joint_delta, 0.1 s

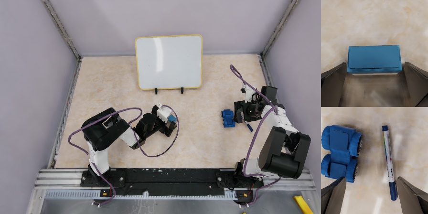R joints -19 80 46 -29 -18 -25, 286 -360 56, 49 17 -85, 21 -97 -8, 80. L joints -46 109 28 61 0 0, 290 4 18, 65 -68 -34, -73 -69 0, 87. Camera -168 8 960, 49 4 -87, 1 -100 -4

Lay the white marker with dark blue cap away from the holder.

R429467438637356413474 L500449484479495498501
